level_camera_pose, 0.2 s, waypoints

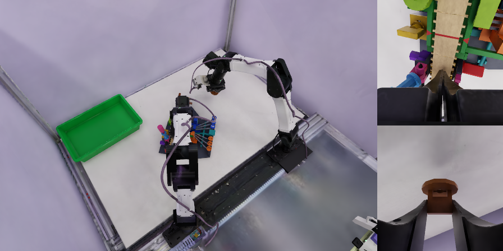R 144 950 877, -22 96 20, -28 -26 92, 36. L -67 943 560, -21 93 31, 97 24 -6, 0. Camera 1055, 0 83 55, 100 0 0
R536738469478596520472474592036 L483736390479593531597524494000

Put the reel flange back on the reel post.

R527734467452585523495471596000 L483736390479593530597524494000
